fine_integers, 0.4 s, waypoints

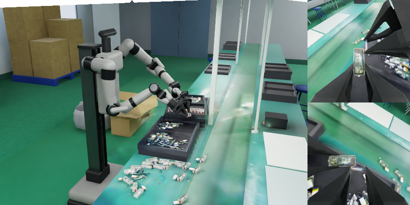R 536 -38 193, 73 21 -65, 46 -86 23, 30. L 533 19 182, 48 -74 -46, -86 -49 -10, 23. Camera 920 -1652 875, -32 88 -34, 94 35 0
53611,-3799,19313,27194,8354,13052,3045,53308,1942,18163,20084,-12493,12946,2306

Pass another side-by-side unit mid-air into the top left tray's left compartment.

53080,-4040,19726,27199,8361,13061,4200,53413,1877,18360,20024,-12442,12988,1376
